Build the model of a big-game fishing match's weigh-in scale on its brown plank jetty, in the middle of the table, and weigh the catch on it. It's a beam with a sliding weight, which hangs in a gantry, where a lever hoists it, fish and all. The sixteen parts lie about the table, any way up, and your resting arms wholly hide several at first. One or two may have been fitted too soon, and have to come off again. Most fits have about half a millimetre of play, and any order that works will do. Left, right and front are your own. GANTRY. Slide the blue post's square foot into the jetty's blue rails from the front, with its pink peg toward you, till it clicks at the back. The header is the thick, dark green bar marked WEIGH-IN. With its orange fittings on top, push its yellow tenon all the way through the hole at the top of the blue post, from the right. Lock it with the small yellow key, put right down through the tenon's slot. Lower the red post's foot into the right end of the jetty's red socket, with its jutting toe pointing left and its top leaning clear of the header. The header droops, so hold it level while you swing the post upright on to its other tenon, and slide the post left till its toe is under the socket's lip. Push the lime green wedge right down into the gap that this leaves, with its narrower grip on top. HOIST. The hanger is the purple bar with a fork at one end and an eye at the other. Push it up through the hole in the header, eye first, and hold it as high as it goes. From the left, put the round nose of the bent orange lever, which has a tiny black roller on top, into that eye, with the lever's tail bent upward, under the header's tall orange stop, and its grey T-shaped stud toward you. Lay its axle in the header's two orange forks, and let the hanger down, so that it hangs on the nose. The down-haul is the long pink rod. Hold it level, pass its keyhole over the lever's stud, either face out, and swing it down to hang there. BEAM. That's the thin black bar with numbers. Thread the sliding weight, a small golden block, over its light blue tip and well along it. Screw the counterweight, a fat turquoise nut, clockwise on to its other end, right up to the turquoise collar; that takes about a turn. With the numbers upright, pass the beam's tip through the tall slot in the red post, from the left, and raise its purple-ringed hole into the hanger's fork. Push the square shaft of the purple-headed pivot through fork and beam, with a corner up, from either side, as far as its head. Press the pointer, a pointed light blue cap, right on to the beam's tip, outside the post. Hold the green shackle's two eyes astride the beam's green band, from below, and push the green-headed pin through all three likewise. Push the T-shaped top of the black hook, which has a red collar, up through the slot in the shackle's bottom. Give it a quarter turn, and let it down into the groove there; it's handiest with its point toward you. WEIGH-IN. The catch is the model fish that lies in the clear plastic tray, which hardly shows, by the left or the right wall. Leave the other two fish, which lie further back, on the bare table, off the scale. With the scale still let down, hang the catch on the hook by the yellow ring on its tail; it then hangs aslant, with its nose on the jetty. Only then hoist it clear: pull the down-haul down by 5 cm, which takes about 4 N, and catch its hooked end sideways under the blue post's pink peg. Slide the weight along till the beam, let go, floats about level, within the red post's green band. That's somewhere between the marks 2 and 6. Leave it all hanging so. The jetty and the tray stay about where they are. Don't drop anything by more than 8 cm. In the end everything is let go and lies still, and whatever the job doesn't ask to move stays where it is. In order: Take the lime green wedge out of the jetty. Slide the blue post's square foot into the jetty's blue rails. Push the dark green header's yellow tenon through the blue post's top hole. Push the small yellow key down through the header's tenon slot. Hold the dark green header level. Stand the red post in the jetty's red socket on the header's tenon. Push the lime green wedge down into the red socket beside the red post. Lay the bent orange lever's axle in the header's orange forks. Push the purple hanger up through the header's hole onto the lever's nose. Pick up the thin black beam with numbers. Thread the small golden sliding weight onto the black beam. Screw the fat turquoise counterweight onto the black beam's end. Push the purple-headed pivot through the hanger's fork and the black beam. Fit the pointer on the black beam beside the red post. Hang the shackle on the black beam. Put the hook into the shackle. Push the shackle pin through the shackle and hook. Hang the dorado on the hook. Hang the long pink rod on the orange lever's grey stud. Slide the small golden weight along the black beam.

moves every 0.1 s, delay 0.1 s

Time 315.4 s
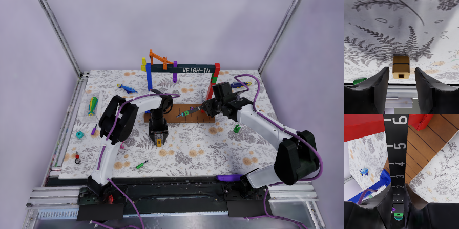C555 R542685393490574567535566433016 L489720361502597475600500509040

hold
L499498501
L499498501
L499498501
L499498501
L500499501
L500499502
L500499502
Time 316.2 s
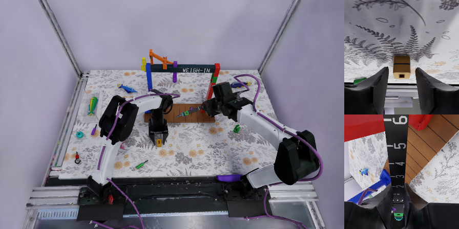C555 R542685393490574567535566433016 L489720361502597475600501509041

hold
hold
hold
L500485504
L499470508500501499500
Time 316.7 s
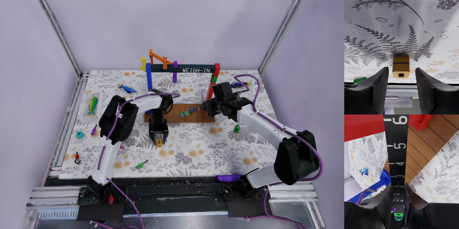C555 R542685393490574567535566433016 L489719362502597475600501509041

L498463509502505493521
L496463505503509487521
L493470496504514482515
L497469493506517476500
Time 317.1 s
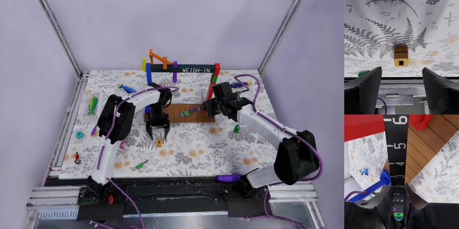C555 R542685393490574567535566433016 L488712366506597477600496506061

L500471492509518473500
L504475496511519471500
L506479499513520471500
L507481500515520471500
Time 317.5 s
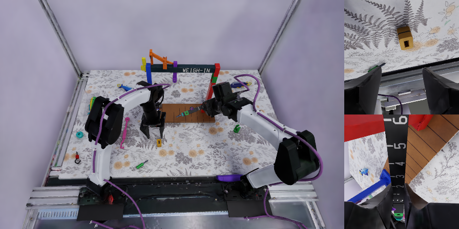C555 R542685393490574567535566433016 L484705363521596480597477492061

L508481500517520471500
L508481500518520472500
L508480501520521472500
L508480502521521472500
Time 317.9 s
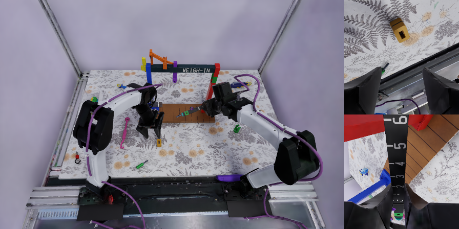C555 R542685393490574567535566433016 L483702361537592486588461474061

L508481501522521473500
L508481501523521473500
L509481501524520474500
L509481501525520474500
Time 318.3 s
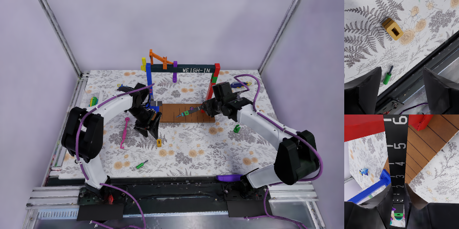C555 R542685393490574567535566433016 L481699360551586493575451455061

L509481501526520475500
L509481501527520476500
L509481501528520476500
L509481500529520477500
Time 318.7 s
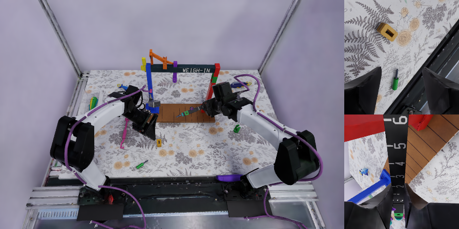C555 R542685393490574567535566433016 L480697359563577500560451436061

L509481500530520478500
L509481500531519479500
L509482500531519479500
L508483500531519479500
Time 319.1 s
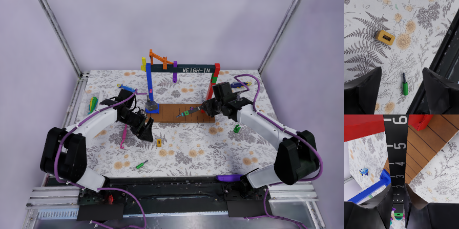C555 R542685393490574567535566433016 L479695357573568507545460420061

L508486501532519479500
L508488502532519480500
L508494504532518479500
L508497506533518478500
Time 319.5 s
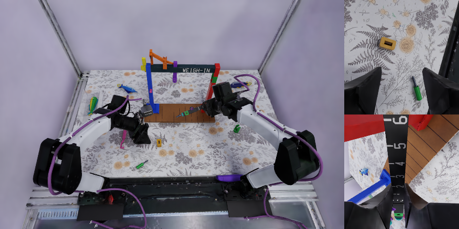C555 R542685393490574567535566433016 L478696356582557511530474408061

L508510511529516478500
L507517515527515479500
L508518517523514481500
L506522512520512482500
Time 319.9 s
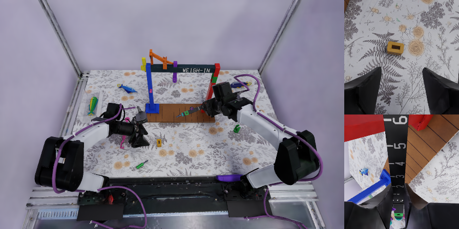C555 R542685393490574567535566433016 L476705359589545512520485403061

L506518507519510483500
L505515502517509483500
L505510502516508485500
L505504502515507486500
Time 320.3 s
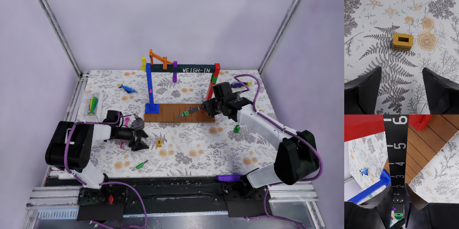C555 R542685393490574567535566433016 L475715360593536511516490402061

L510499501514506488500
L513495499512506489500
L516493499510506491500
L517492498508506492500
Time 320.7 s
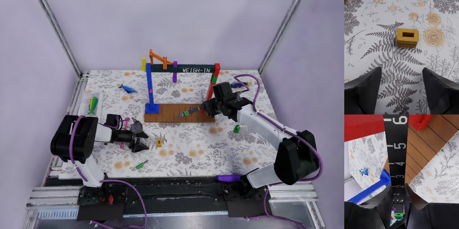C555 R542685393490574567535566433016 L475718362594532513515496401061

L518493495506506492500
L517494493505505493500
L515495493505505493500
L512493494505504494500
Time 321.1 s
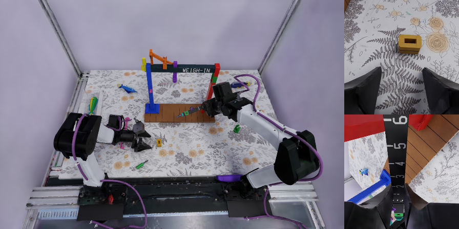C555 R542685393490574567535566433016 L479719362595529512514497401061

L509492495505504495500
L507492494504504495500
L506493494504504496500
L506493493504504496500
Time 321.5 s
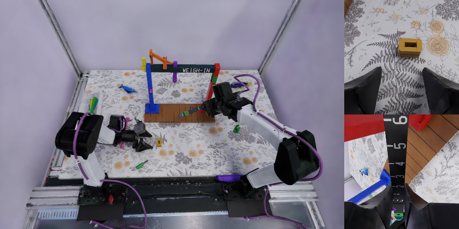C555 R542685393490574567535566433016 L479719363595528513514498401061

L506494492504505496500
L505494493504504496500
L504494495503504496500
L503494498503503497500
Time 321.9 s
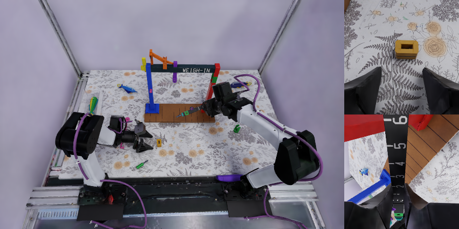C555 R542685393490574567535566433016 L480718361596526511512500401061

L502496499
L501498500
hold
hold
